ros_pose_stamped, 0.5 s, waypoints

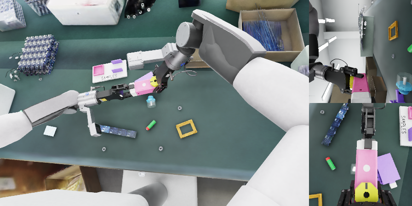R 439 -75 136, -11 52 -84, 98 21 0, 42. L 420 13 130, 20 -98 1, 0 -1 -100, 40. Camera 152 -204 737, 33 19 -92, 6 -98 -18
right_pose: {position: {x: 0.4393, y: -0.0749, z: 0.1356}, orientation: {x: -0.602, y: -0.748, z: -0.176, w: 0.217}}
right_gripper: {position: 0.0420}
left_pose: {position: {x: 0.4199, y: 0.0128, z: 0.1302}, orientation: {x: -0.071, y: 0.701, z: -0.706, w: 0.073}}
left_gripper: {position: 0.0399}

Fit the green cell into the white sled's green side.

right_pose: {position: {x: 0.4524, y: -0.1390, z: 0.1357}, orientation: {x: -0.603, y: -0.748, z: -0.175, w: 0.217}}
right_gripper: {position: 0.0293}
left_pose: {position: {x: 0.4196, y: 0.0125, z: 0.1302}, orientation: {x: -0.071, y: 0.701, z: -0.706, w: 0.073}}
left_gripper: {position: 0.0277}
